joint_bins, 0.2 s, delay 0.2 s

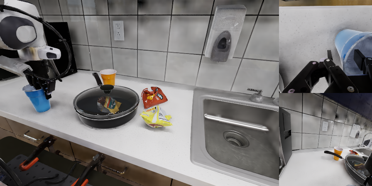R joints 14 5 20 -154 16 163 17, 357 251 81, 1 15 -99, 1 99 15, 44. Camera 3 -312 370, 84 29 -46, 34 -94 1

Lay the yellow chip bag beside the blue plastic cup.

126 102 115 120 129 107 116 246
